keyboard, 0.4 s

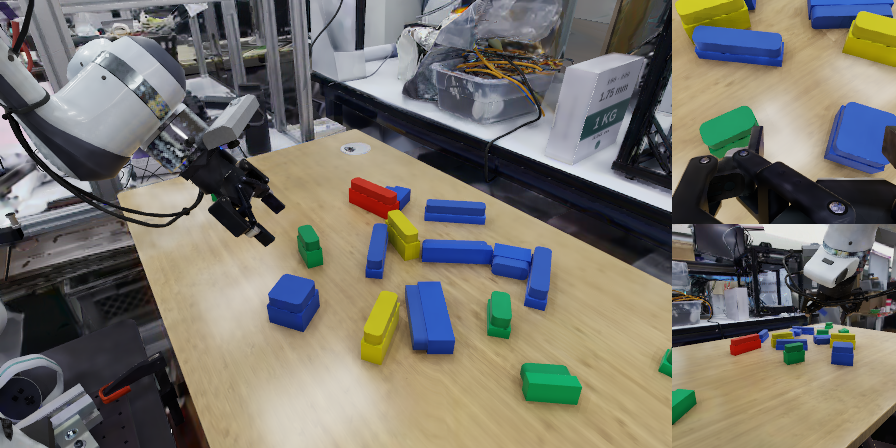R -114 367 561, 64 77 -4, -7 1 -100, 88. Camera 503, -3 55 84, 100 5 0

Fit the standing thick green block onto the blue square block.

> d19 w41 k1 q7 j12 x1
